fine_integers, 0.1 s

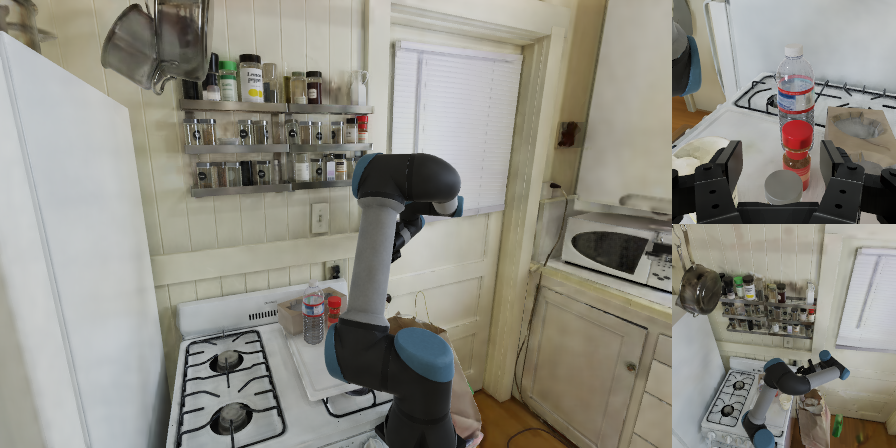R 412 -193 265, -18 92 -34, 98 19 -1, 52. Camera -389 467 639, 81 -53 -23, -55 -84 -1
41160,-19344,26536,-12945,-15638,-8995,5168

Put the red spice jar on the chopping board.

41228,-21819,27407,-13197,-15740,-8997,5157
